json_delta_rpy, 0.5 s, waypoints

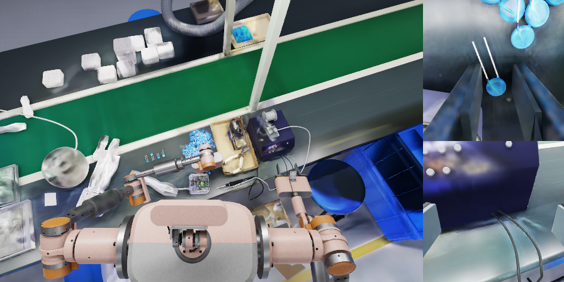R 372 -408 99, 94 2 -35, 2 -100 0, 78. L 379 -39 14, 1 -6 -100, 28 -96 6, 20. Camera -49 -40 1269, 43 -1 -90, 0 -100 1

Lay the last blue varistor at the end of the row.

{"right": {"position": {"x": 0.1, "y": 0.0, "z": 0.1}}, "left": {"position": {"x": -0.7, "y": 1.6, "z": 17.8}, "rotation": {"roll": 0.2, "pitch": -0.1, "yaw": -0.2}, "grip": 0.09}}
